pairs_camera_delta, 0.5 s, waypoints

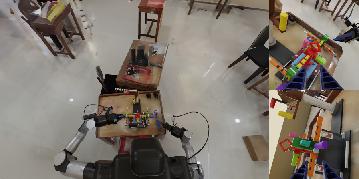R 216 298 1209, -77 -47 43, 33 28 90, 25. L -106 228 1088, 85 -15 51, 51 49 -70, 22. Camera 1338, -2 -50 -87

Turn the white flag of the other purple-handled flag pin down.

R: position x=-5 y=-17 z=-2 rotation rx=+9.7 ry=+8.4 rz=-32.4 grip=-1 | L: position x=+0 y=+0 z=+0 rotation rx=-0.1 ry=+0.0 rz=+0.0 grip=+1
